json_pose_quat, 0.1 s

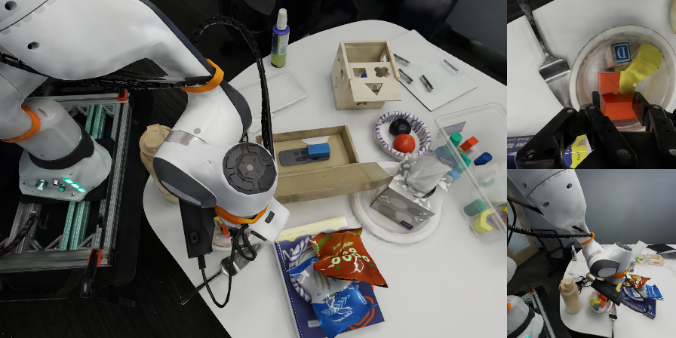R 375 -184 100, -12 11 -99, -15 98 13, 42. Camera 409 -407 804, 3 45 -89, 100 -6 0
{"arm": {"position": [0.375, -0.184, 0.100], "rotation": [0.058, 0.078, -0.994, -0.059], "gripper": 0.042}}

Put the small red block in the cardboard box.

{"arm": {"position": [0.373, -0.184, 0.098], "rotation": [0.054, 0.080, -0.994, -0.058]}}
